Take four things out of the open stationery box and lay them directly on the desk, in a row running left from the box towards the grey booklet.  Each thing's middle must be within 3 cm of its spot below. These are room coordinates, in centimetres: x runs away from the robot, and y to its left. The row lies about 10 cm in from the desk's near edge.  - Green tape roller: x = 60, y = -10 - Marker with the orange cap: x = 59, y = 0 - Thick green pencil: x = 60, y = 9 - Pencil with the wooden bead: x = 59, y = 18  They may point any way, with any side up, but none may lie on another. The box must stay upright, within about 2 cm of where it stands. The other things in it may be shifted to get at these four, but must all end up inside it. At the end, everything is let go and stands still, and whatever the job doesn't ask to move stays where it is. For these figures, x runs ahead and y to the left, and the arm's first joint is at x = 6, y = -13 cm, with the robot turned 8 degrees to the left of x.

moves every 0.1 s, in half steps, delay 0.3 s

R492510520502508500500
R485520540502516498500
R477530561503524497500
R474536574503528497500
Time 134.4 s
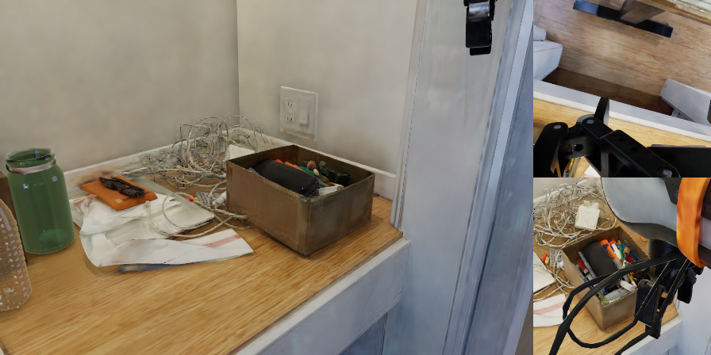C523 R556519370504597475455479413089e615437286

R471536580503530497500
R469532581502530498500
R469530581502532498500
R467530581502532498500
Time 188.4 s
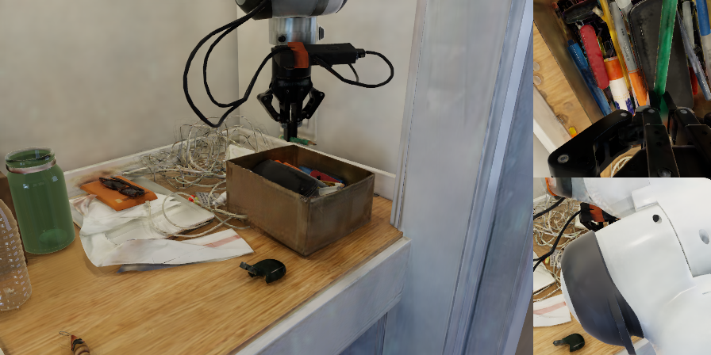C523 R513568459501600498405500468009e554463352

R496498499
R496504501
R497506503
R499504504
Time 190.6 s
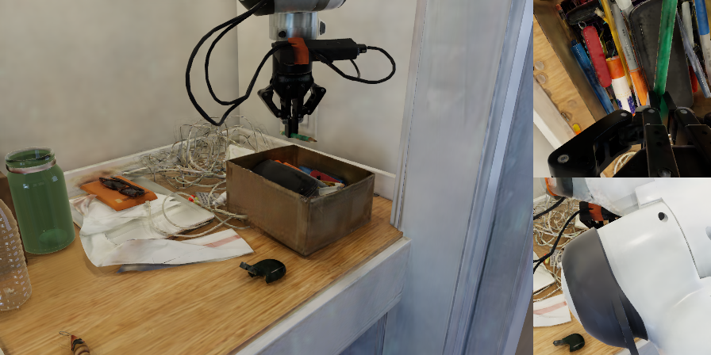C523 R512566459500600500405500469009e554462351

hold
R487502478502496502491
R474506459503494503491
R461508439505490503491
R458506423507488503491
R458500413507486503491
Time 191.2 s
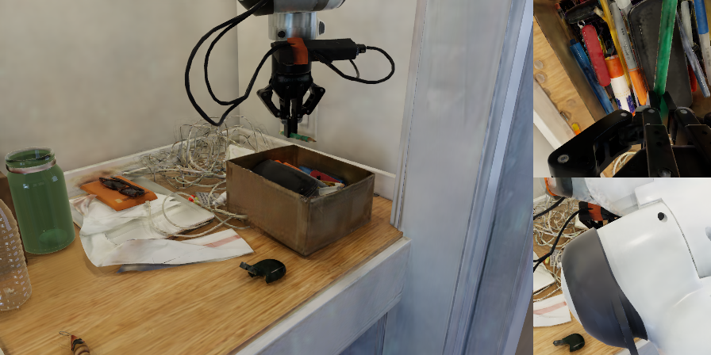C523 R510567458500600500405500467009e554461350

R463496408507488505491
R466494407505488505491
R471494408505488505491
R471496408505490505491
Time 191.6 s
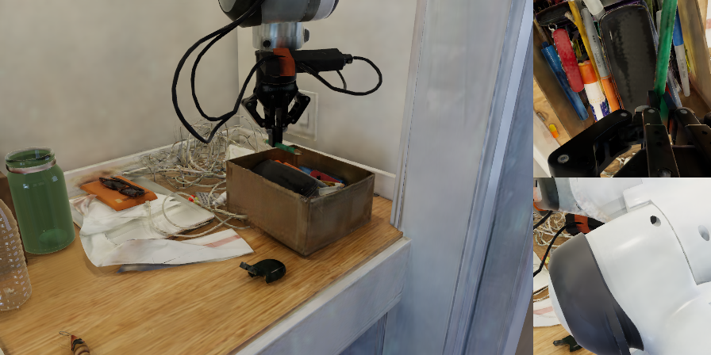C523 R501569449498600503408500461009e553458346

R471498410507490505491
R471502410507490503491
R471504410507490503491
R471508410505492503491
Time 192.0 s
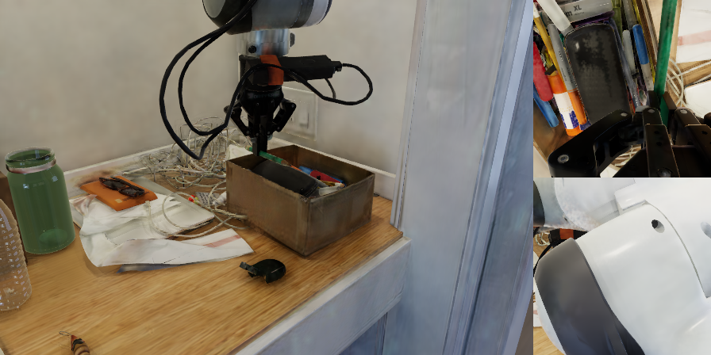C523 R494570439496600506411499455009e552454341

R472510412505492503491
R473514416505494503491
R475516417505494503491
R475520419505494503491
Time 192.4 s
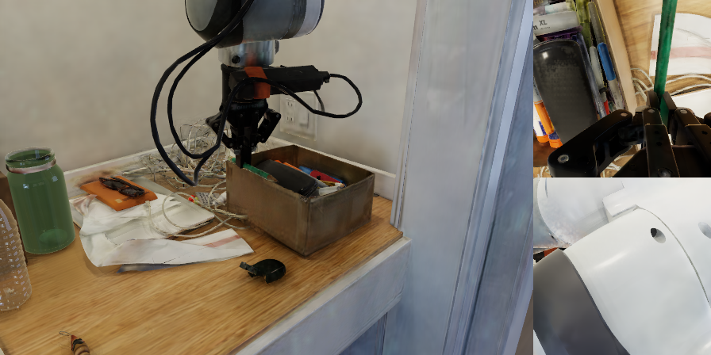C523 R488572430495600508413500450009e552452337

R476520421503494503491
R476522421503496503491
R476520423503496503491
R476522423505496503491
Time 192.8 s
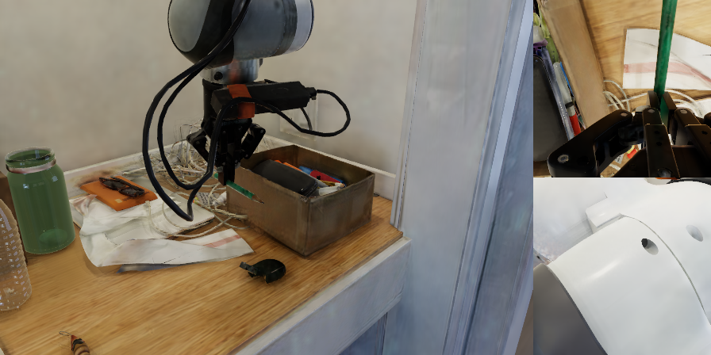C523 R481576420494599509415500447009e550451334

R475522426505496503491
R475524426505496503491
R475526428505496503491
R474528430504496501491
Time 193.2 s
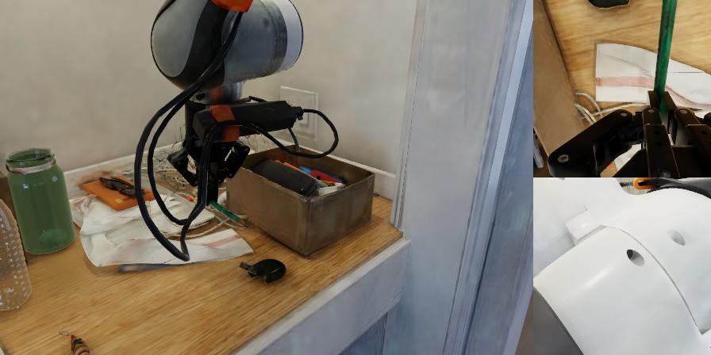C523 R475581410492599511417499444009e548451331

R474530432504496501491
R472532432504496501491
R471534435504496501491
R471536437505496503491
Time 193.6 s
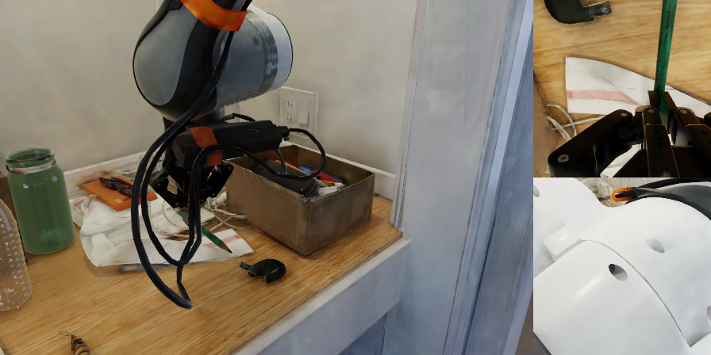C523 R469584400491599512419499441009e545452328

R471536437505496503491
R471536437505496503491
R471534437504496501492
R472534439504496501491
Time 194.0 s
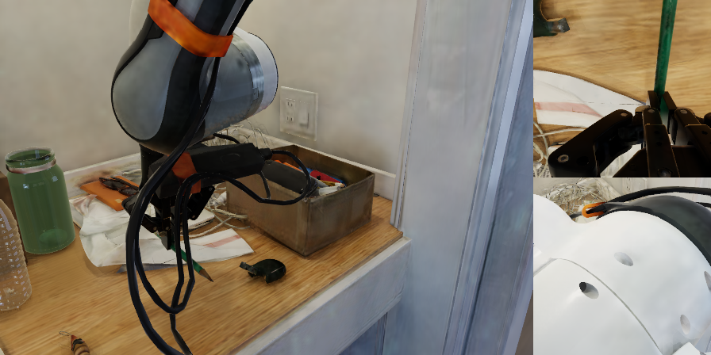C523 R462590390489599513421499438009e541453325

R474534442504496501491
R483526461
R492532475
R499532486
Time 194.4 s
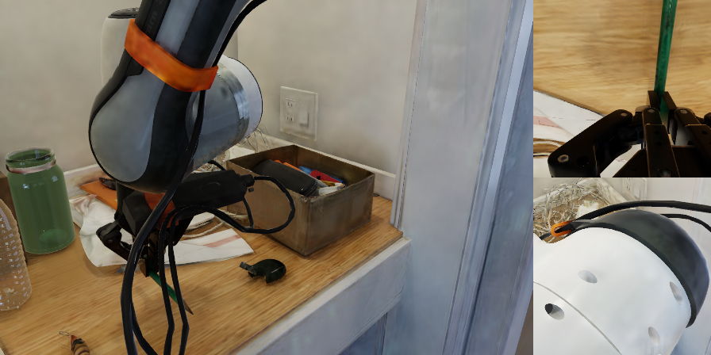C523 R457594381488598513423500436009e538455323

R501534494504500501491
R499532494
R499524496
R500520498
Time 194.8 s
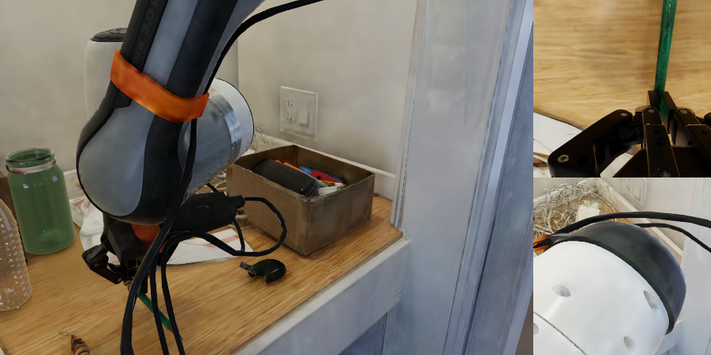C523 R455599378488598514424500435009e535458321

R500516500
R500516502
R502518502
R502520500
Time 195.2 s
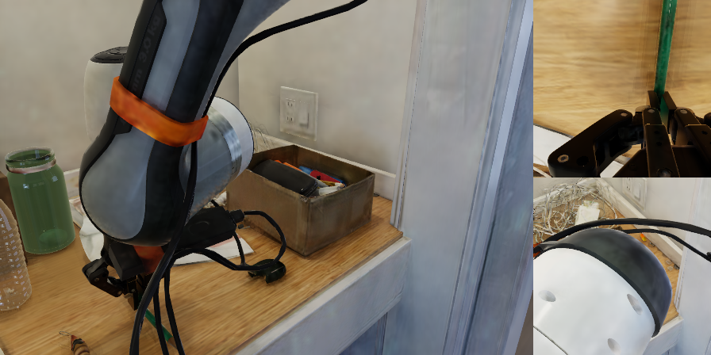C523 R455603377488598514424500435009e533460322

R502516500
R502510502
R502504502
hold
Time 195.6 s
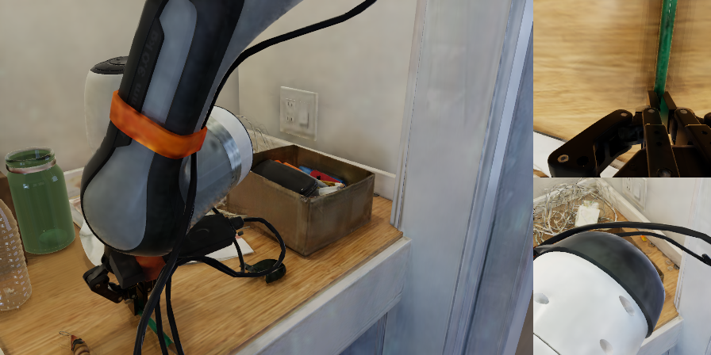C523 R455605377488598515424500435009e532461322

hold
hold
R504500501
R506500501
R506500501
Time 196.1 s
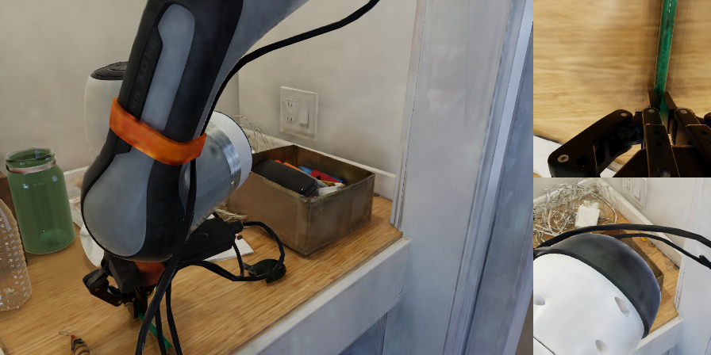C523 R454606377488598515424500435009e531462322

R506500501
R506500499
R503498497
hold
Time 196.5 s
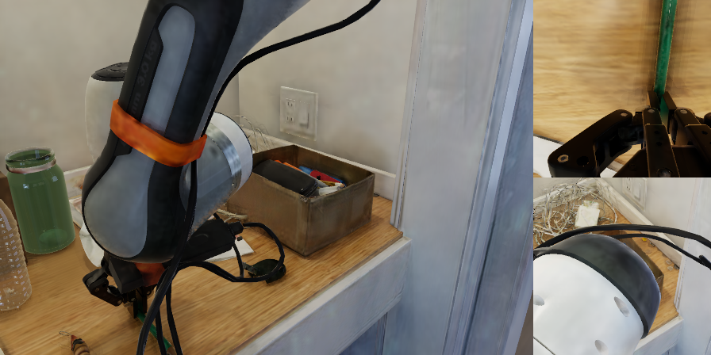C523 R454606377488598515424500435009e531462322

hold
hold
hold
R502490500498500500514
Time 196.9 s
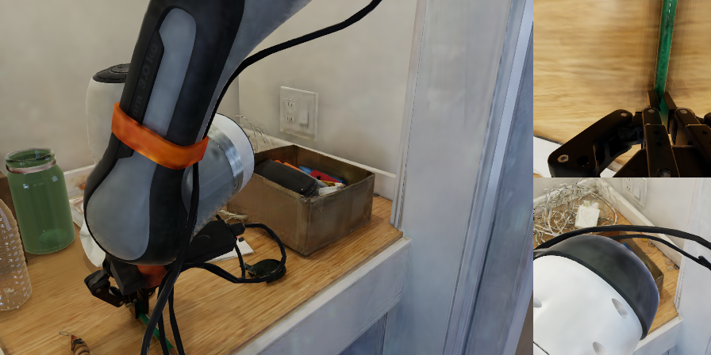C523 R455606377488598516424501435009e531462322

R502480500498500500509
R509440514498500500508
R519400529
R534398541495500497500
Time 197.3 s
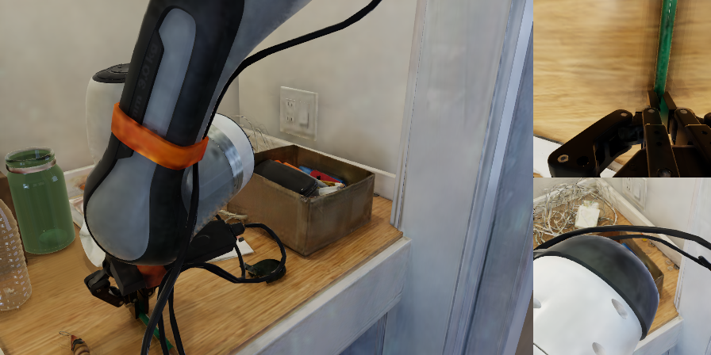C523 R455606377488598516424501435018e532461321

R546410549495500495500
R553432552492498494500
R555450553492498494500
R553458552492498494500
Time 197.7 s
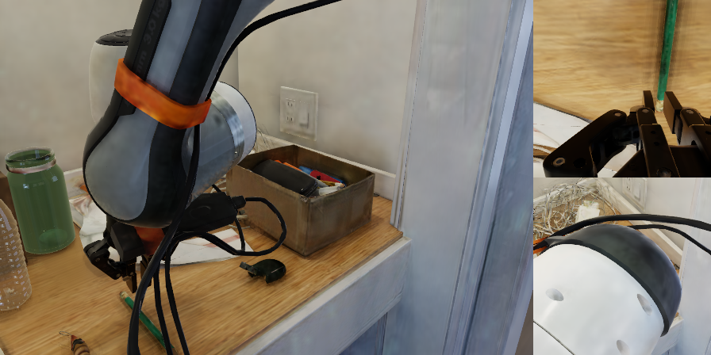C523 R456594383487598517422500437017e536457322

R548458550492498494500
R544456549493496495500
R540454550493496495500
R539452553491496496500
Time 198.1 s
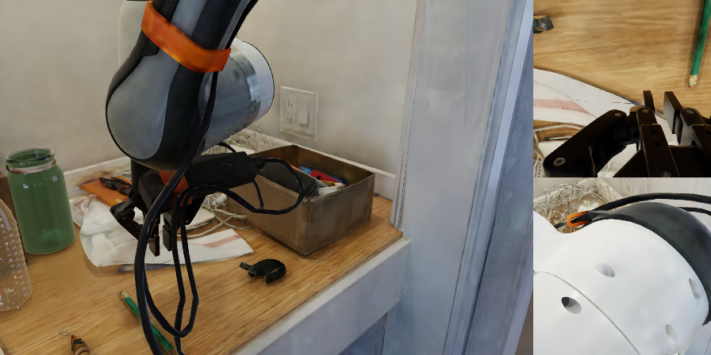C523 R463588393489598516421501438017e542453324

R537452553491498496500
R535452556491498496500
R533452556491498496500
R533452556491498496500
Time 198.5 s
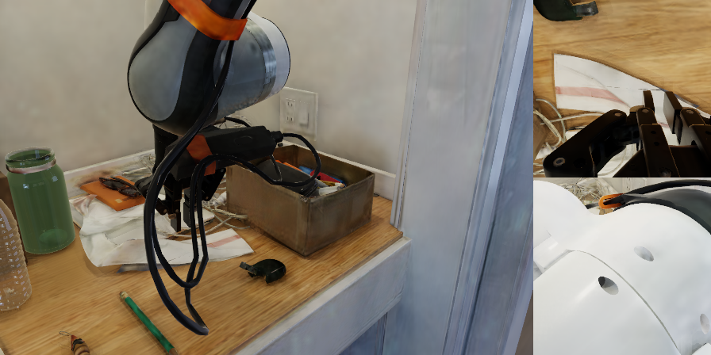C523 R469582402490598515421501439017e546450327

R533452556493496497500
R534454558493496497500
R536454557493496497500
R536460559491498496500
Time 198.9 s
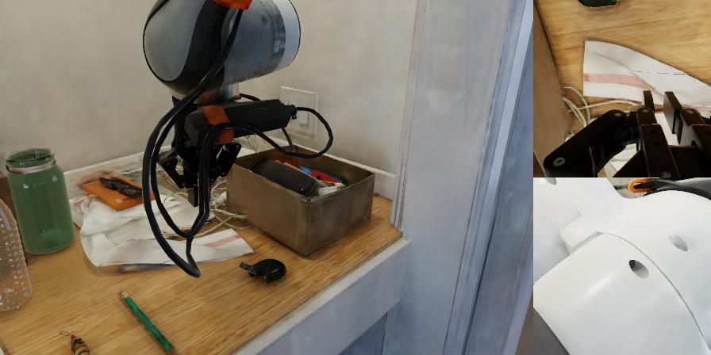C523 R475575412491599513420501440017e550449329

R537464561491498496500
R537472563491498498500
R536480566491498498500
R536490570491496498500
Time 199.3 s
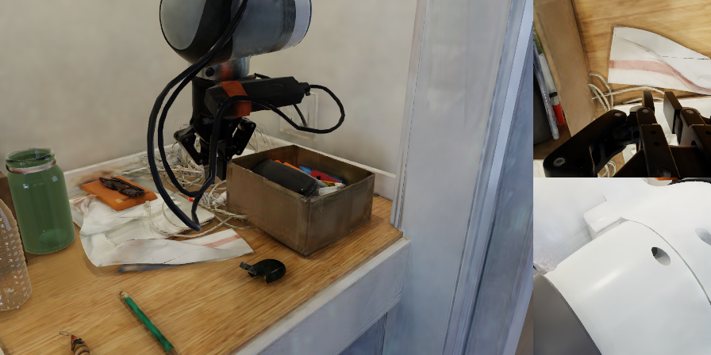C523 R481571420493599512419501441017e552449331

R535498572491496496500
R533506574493496495500
R532510577493498495500
R530514577493498497500
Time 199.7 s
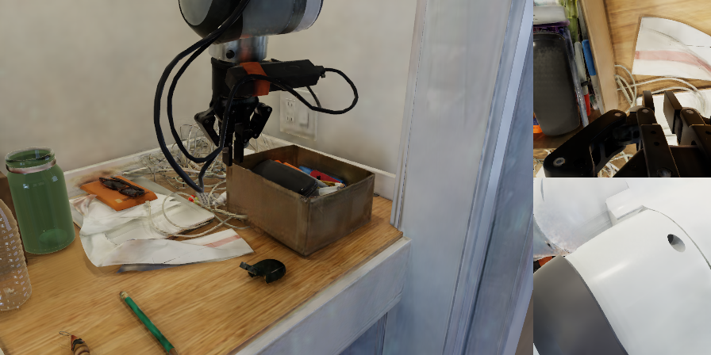C523 R488567429493599510419501442017e554449335

R530514577491498498500
R530512577491498498500
R530510579491496498500
R530510579491496498500
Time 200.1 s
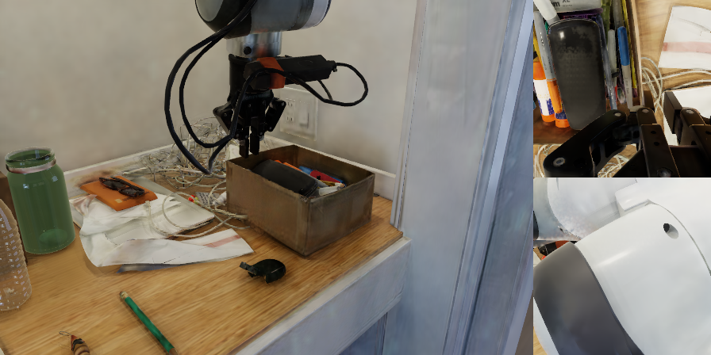C523 R495568441495599509418501443017e554453341

R530510579491496498500
R530512579491498498500
R528512580491498498500
R518512560494496499500
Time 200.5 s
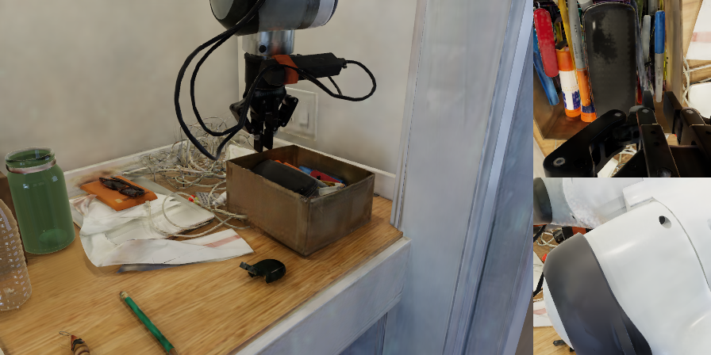C523 R500569450496600508418501443017e554457346

R515510556494496499500
R514510550494496499500
R513508548494496499500
R509506539494496499500
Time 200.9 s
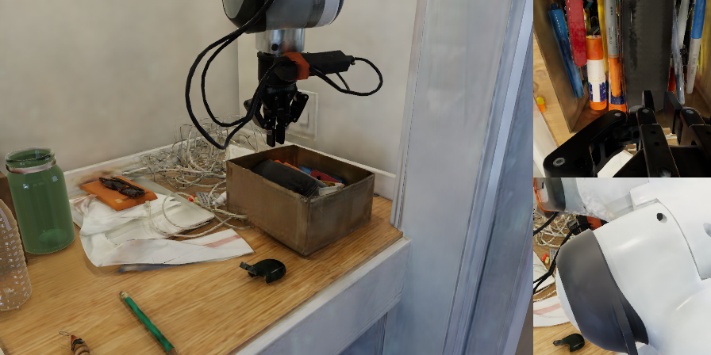C523 R505570459498600507417502444017e554462351

R508508535494496501500
R507508529494496501500
R506506527494496501500
R508506527492496502500
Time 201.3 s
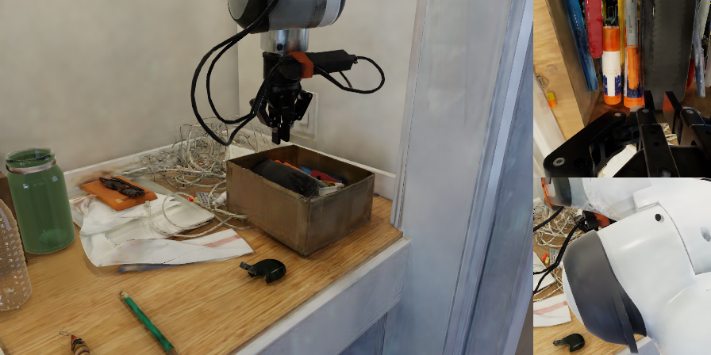C523 R508570464499600506417502445017e554465354

R508506525492496502500
R508506525494496501500
R506506525494496501500
R503506520494496501500
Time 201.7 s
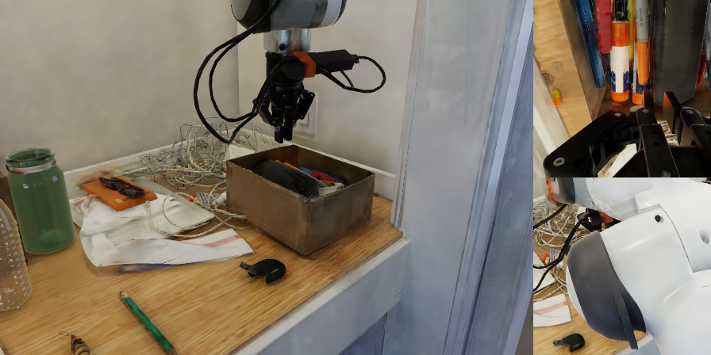C523 R509571467499600505416502445017e554467356

R499506515494496501500
R498506511494494501500
R497504507494494501500
R499504506494496501500
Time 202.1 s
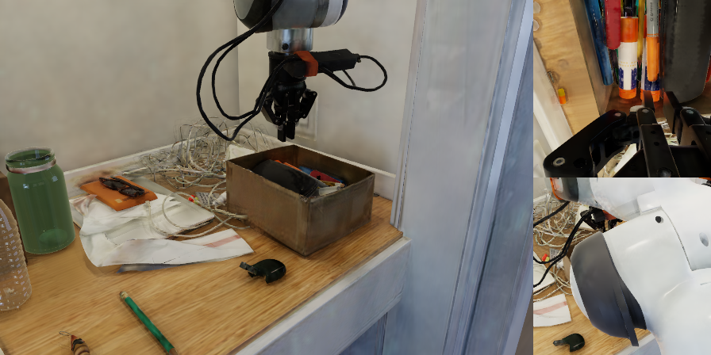C523 R510571469499600505416502445017e554469358

R499504506494496501500
R499504506497496503500
R499504504
R496502501
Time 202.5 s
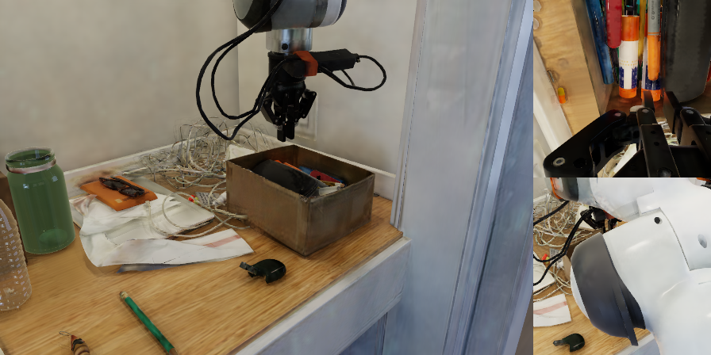C523 R510571470499600504417501444017e554470359

R496500499
R495498497
hold
hold
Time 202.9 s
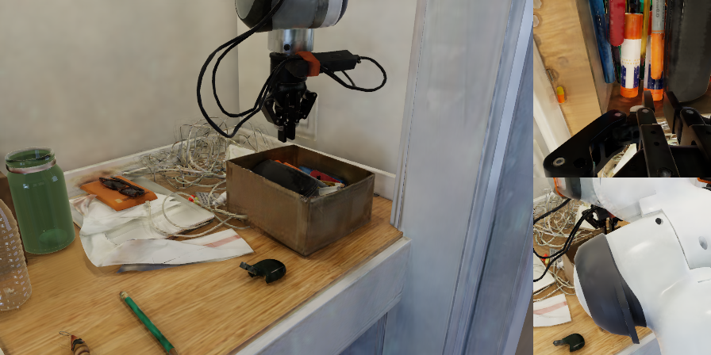C523 R510572470498600503418500443017e554472360

hold
hold
hold
hold
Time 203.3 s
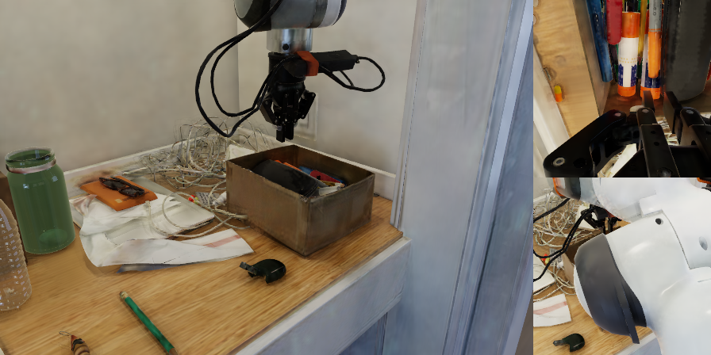C523 R510572470498600503418500443017e554472360

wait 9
R502522498
R500544500500498500500
R498542500
R495550507502496500500
R492552512
R493544514
R493542516
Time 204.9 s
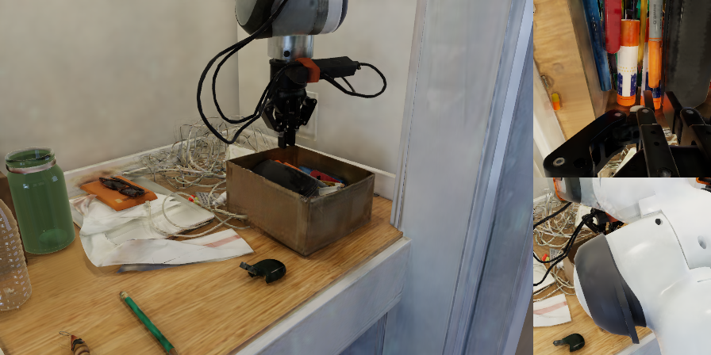C523 R511576468499600501418500443017e554472360

R495538515
R495536515
R495534515
R493532516
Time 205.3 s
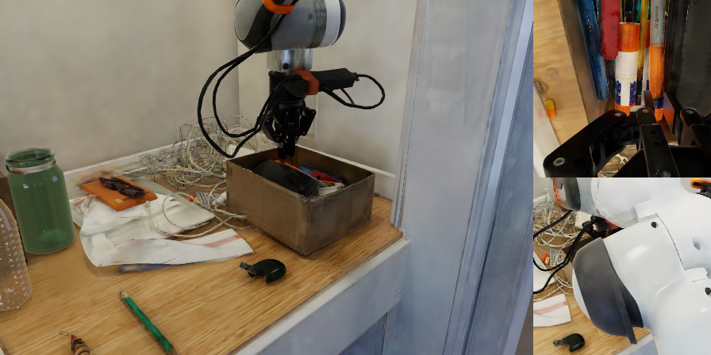C523 R511581468499600501418500443017e553474361

R493530516
R493532514
R491536512
R491536512
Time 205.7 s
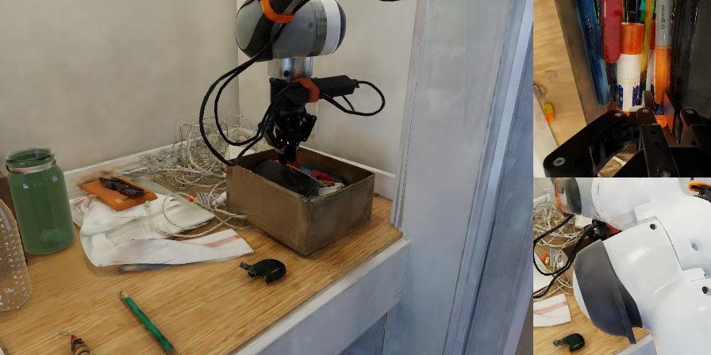C523 R511584469499600502418501443017e553476362

R491536512
R491536512
R491536512
R491536512
R491536512
R491536512
R491536512
R491536512
R490524509502496502507
R489512507502496502507
R488510503502496502505
R483506498
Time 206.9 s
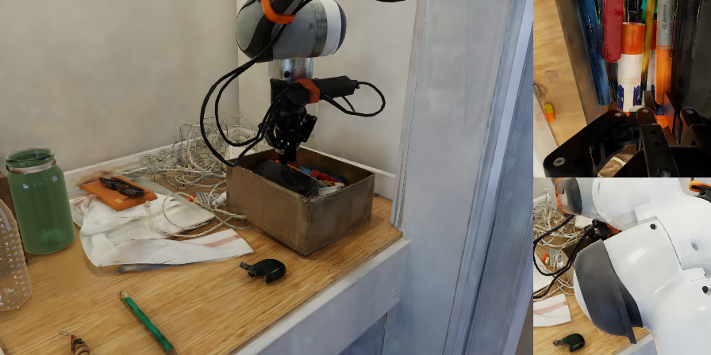C523 R511584469499600502418501443019e553476362

R484512500
R484518500
R484518500
R485524499
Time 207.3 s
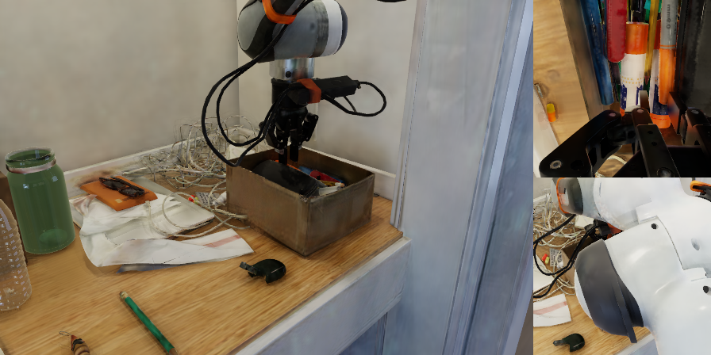C523 R512584469499600502418501443024e553476362

R486530501
R486534501
R486532501
R486532501
R486532501
R486532501
R486532501
R486532501
R486532501
R486532501
R486520501500496502509
R484510502500496502509
R482502500500496502507
R475494498
R472496496
R470496495
R472500492
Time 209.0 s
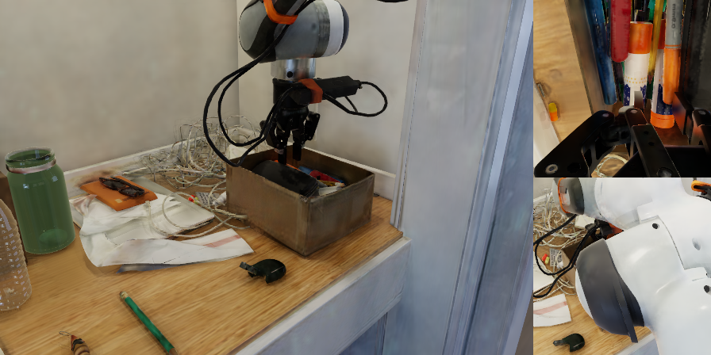C523 R512584470499600502418501443033e554476362

R472504492
R473508492
R475510491
R475516491
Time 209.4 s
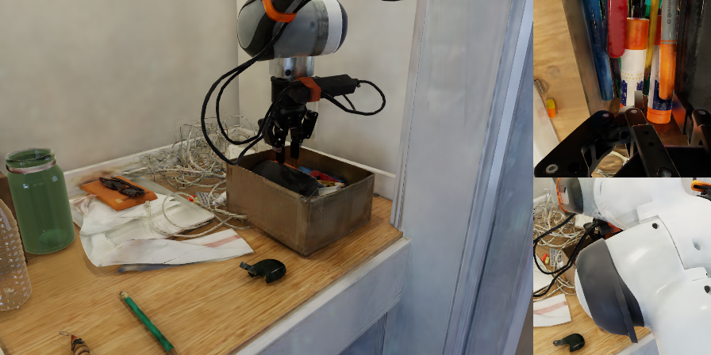C523 R511583470499600503418501442033e553476362

R478522493
R478524493
R480530492
R482536494
R482540494
R482540494
R482538494
R482538494
R482538494
R482538494
R482538494
R482538494
R482538494
R480540494498498500488
R481544496498498500488
R483546496500498500491
R485544499
R485544497
R482540494
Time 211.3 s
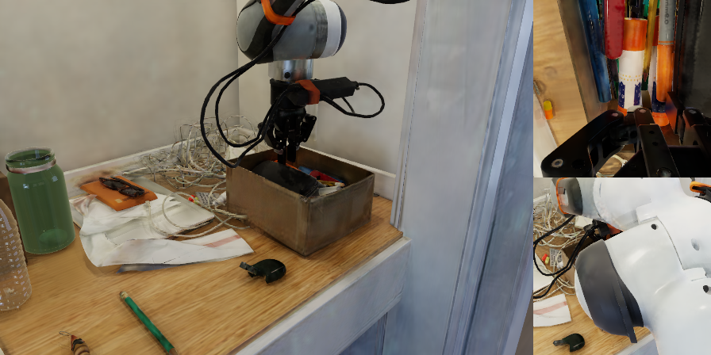C523 R511585470499600503418501442021e553476362

R480540492
R480544492
R482544492
R480544492
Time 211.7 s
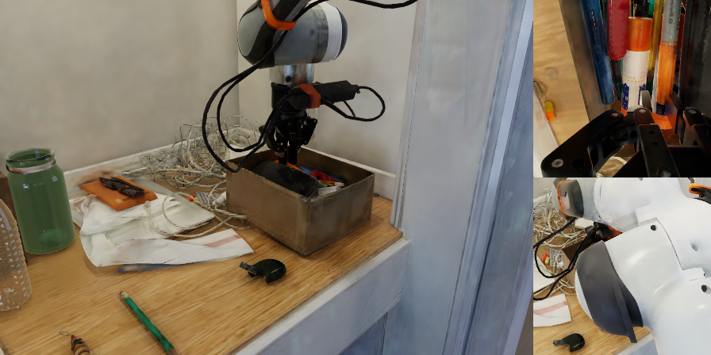C523 R512586471499600503418501443021e553477363

R482544492
R482544492
R482544492
R482544492
R482544492
R482544492
R482544492498498500479
R482542492498498500479
R484542493498498500483
R489542498500498500490
R491536498500498500490
R492528500500498500490
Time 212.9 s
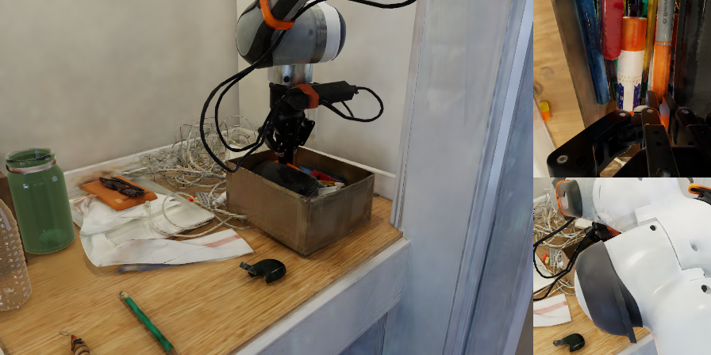C523 R510586470498600503418500442011e553477362

R494522499
R494514501
R496508501
R498502500
R498478502
R498454502
R491420479
R484390456
R476380421
R476382393
R492416410
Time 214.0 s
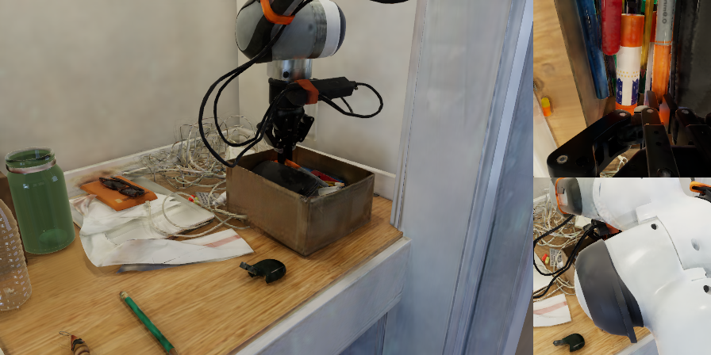C523 R509580469497600503419500442011e553473360

R510448436499502494490
R525474466498502492490
R532488487500504492490
R528492498501504494490
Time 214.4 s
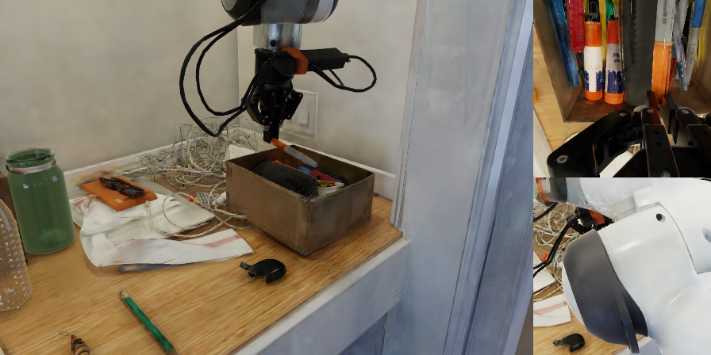C523 R502567457495600502420497440011e554463353

R523488501503502493490
R515486501
R506486499
R499490496
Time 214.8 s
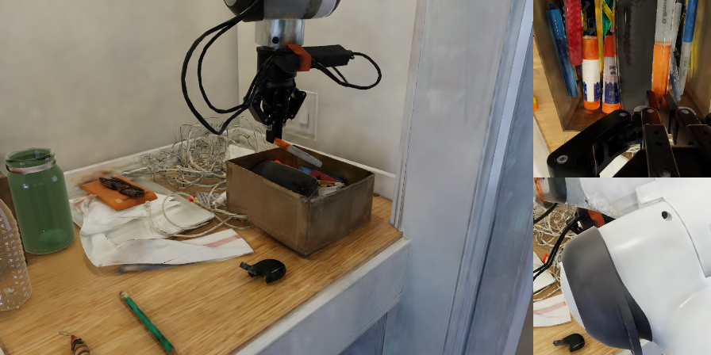C523 R505567456497600502419499441011e555461351

R499496496
hold
hold
R500504502
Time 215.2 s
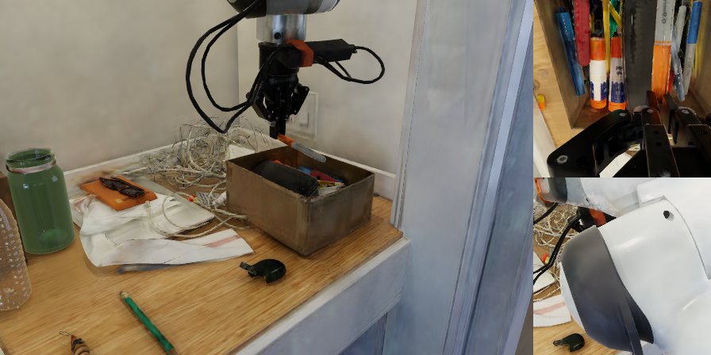C523 R505565456498600503419501441011e555460350

hold
hold
hold
hold
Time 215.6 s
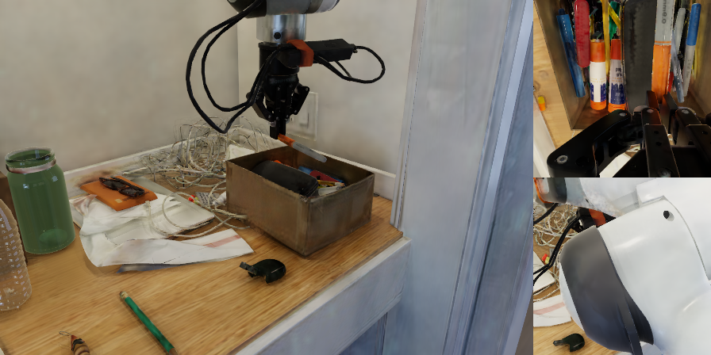C523 R505566455499600503419501441011e554460349

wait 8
R486504483
R475506463
R464510443498498500490
R459510429
R462506423500498500490
R466500422
R468498421502498502490
R470498421
